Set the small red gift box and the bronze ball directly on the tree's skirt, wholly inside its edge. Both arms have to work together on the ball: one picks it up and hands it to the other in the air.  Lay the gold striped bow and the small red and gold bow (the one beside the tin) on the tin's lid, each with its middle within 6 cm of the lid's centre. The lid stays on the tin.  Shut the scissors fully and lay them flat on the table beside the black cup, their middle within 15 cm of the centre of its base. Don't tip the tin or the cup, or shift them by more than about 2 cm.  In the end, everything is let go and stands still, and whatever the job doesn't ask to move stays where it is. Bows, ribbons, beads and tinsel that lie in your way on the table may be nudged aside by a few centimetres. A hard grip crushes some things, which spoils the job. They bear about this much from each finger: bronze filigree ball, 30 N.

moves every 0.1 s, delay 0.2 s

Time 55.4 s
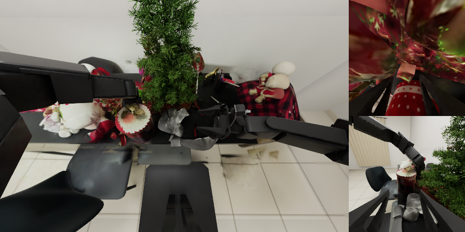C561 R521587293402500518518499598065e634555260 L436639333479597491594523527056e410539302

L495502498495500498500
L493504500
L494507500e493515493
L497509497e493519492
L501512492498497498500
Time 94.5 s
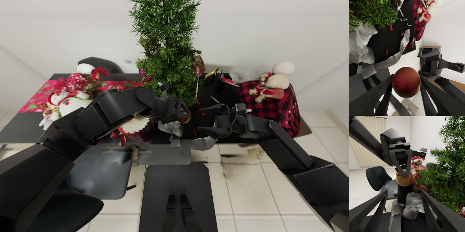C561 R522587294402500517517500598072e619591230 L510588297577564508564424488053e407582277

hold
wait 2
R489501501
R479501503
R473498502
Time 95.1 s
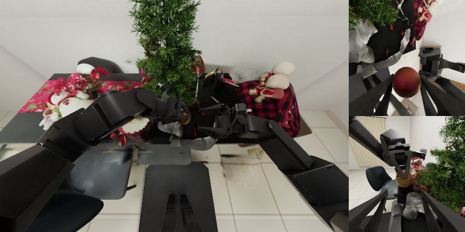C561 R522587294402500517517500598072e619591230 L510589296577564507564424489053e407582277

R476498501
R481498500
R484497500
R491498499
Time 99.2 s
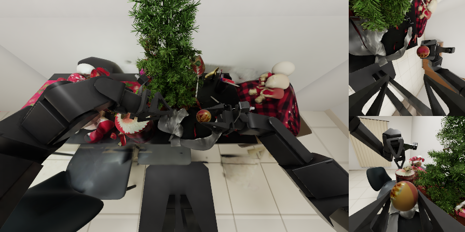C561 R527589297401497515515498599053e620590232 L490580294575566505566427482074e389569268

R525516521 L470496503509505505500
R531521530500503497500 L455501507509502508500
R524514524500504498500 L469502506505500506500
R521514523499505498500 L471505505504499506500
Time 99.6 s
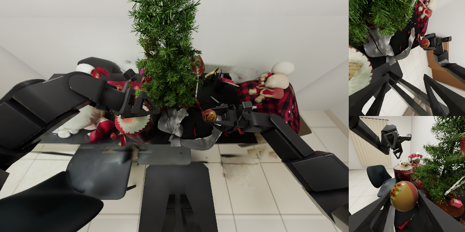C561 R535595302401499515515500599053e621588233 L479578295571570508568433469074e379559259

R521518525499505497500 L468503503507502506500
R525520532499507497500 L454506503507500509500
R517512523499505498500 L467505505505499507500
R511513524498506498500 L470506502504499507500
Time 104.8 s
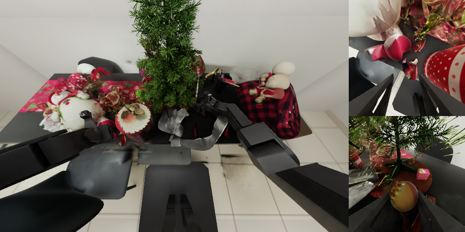C561 R528636353418525551553500585053e594599262 L417620291481589542591500541055e370553240

R493501503 L500509501
R495501504 L500510500
R496501504 L500509501
R495501504 L499509500
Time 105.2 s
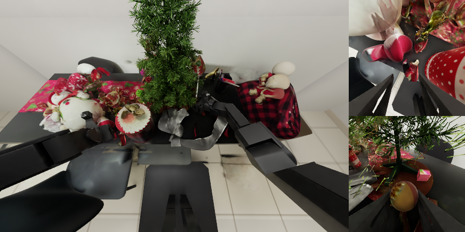C561 R525636354418526552553500585053e593599263 L416623292480589542591500542055e370554239

R494502504 L500509500
R494502504 L501510499
R494502505 L501510499
R495502505 L501510500
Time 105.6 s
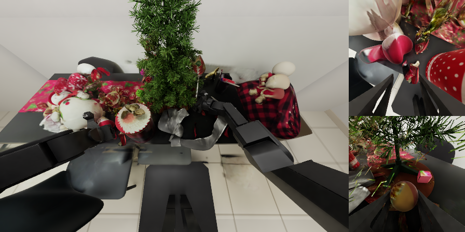C561 R523637355418526552553500585053e591599265 L416625293480589542591500542055e371555239

R494501505 L500511499500500500500
R494501504 L500510499
R494502504 L500510499
R494502504 L500507502
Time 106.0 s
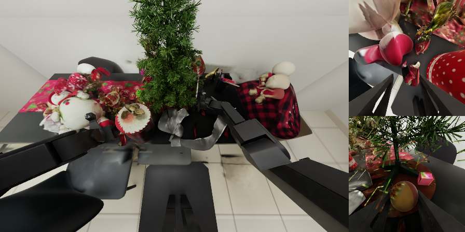C561 R521637357418526552553500584053e589599267 L416628293480588543591500542055e371556239

R495501504 L500508502
R495501504 L500509501
R495502505 L500510500e501502505
R494502505 L500511499e501501506
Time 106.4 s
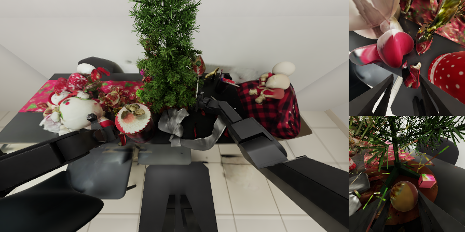C561 R519637358418526552553500585053e587599269 L415630294481588542590499543055e372558239

R494502504 L500510500
R494502504 L499505507
R496502503 L501505505
R498502502 L501505505501501501495
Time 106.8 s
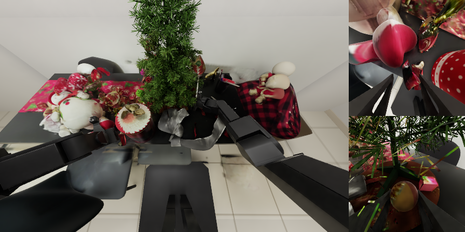C561 R516638360418526552553500585053e585598271 L415635293480589541590500543055e372558240

R500503501 L501505506501501501495
R500504501 L501506505
R499504501 L501507506
R499502501 L500505505
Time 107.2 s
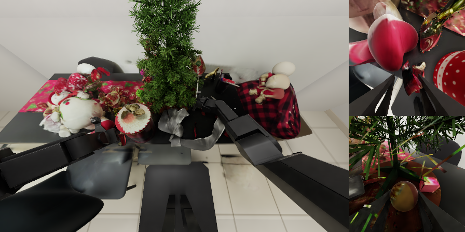C561 R515639360418526552553500584053e584598272 L415637293480589541590501543050e373559240

R500501501500500499521 L501503504501501500495
R500500501500500499521 L501500503501501500495
R500499501500500500514 L501500503501501500492
L501499503501501500492
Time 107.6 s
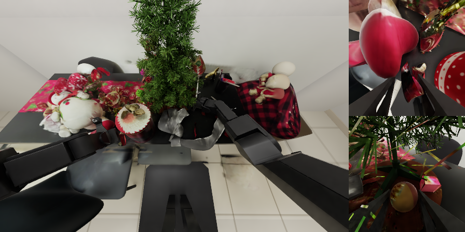C561 R515640360418526552554500584065e584598272 L414639294480589541590500543047e373560241

L500500502501500501492
L500499502501500501492
L502500502501501500492
L502500502501501500492
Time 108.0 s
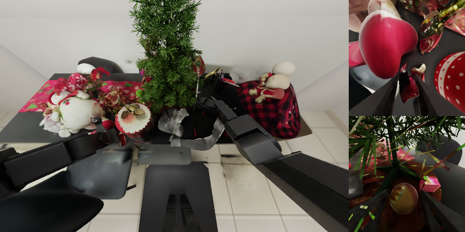C561 R515639361419526552554500584072e584598272 L415639294480589542591500542036e373560241

L500500500500500500492
L500500500500500500492
L501500501500500500492
L501500501500500500492
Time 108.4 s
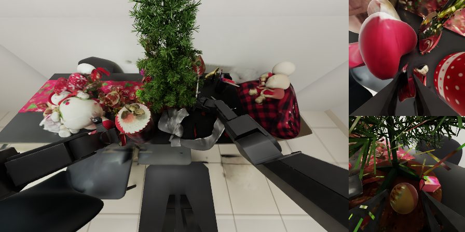C561 R515640361419526552554500584072e584598272 L415639294480588542591501542027e373560241

L501501500500500499495
L501501499500500499506
L499501498
L499501498
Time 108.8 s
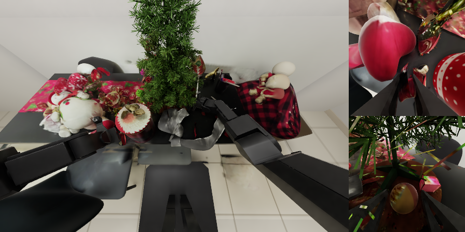C561 R515640361419526552554500584072e584598272 L415638295480588543591500542026e373560241

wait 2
R508500495 L497490494
R517499489 L496480489
R527498483 L496472486500506501500
R538503477 L497471486500511501500
R541505475 L499476488501516501500
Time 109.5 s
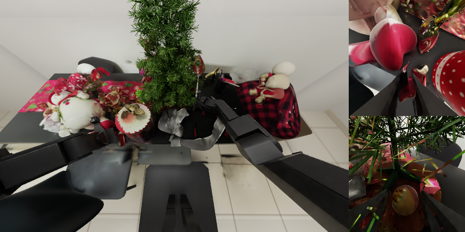C561 R516637360418525551553499585072e586598271 L414634293481589542591500542026e371556240

R538502475 L502481491501519500500
R537495479 L501485491500517501500
R538491481 L499487492500515502500
R535493484 L501490493500513500500
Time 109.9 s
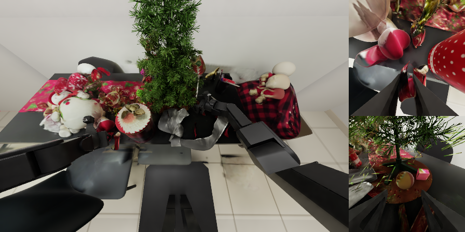C561 R529635352418525551553500585072e596598262 L415626288491588546598499520026e367543238

R535493483 L500489494500513501500
R535492481 L498488493500515502500
R532495483 L500490494500511500500
R527498486 L497489493500512501500
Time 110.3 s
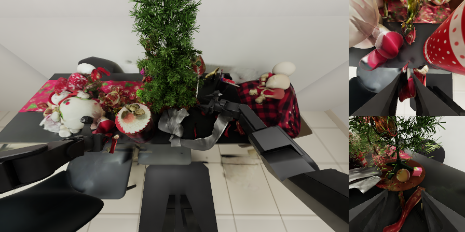C561 R540630348418525551553500585072e604596256 L416622286501588547600499499026e366533236

R521498487e511499484 L502487493500517501500
R515501489e507501486 L496485492500518502500
R512505493 L497485492501518501500
R507507493 L494485495501517502500
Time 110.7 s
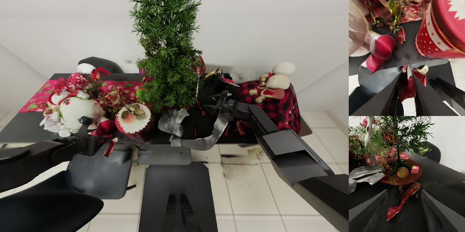C561 R548626345418525552553499585072e609594252 L418617283513588545597498476026e365523233

R506507493 L494485496500517503500
R506507493 L491482503501517503500
R506506493 L492478508502517502500
R506506495 L489477513504517503500
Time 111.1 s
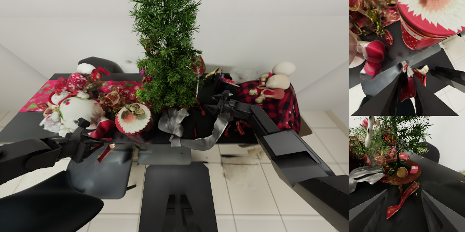C561 R548626345418525552553499585072e609594251 L420612278526589538586496450026e366512230

R504503498 L490477513504517503500
L490477513503517502500
L491476514503517502500
L489476515504517503500
